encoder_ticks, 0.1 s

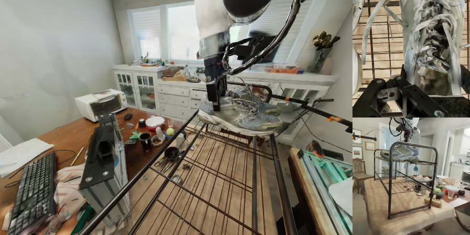R joints -14 3 20 -113 0 101 8, 491 51 392, -26 -1 -96, 5 100 -2, 71. Camera 431 458 567, 45 -73 -51, -85 -52 0
1886,2081,2277,758,2043,3198,2144,71

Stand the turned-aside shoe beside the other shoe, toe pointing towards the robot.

1889,2095,2280,765,2039,3206,2100,31
